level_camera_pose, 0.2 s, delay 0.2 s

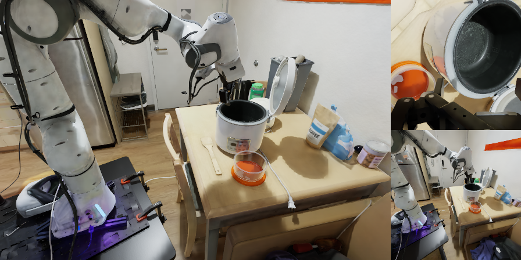R 157 360 775, 25 89 38, 48 -46 75, 87. Camera 702, 0 56 83, 100 0 0
R539590444525589538548454575087

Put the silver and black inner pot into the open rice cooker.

R538593442523591535551458575087
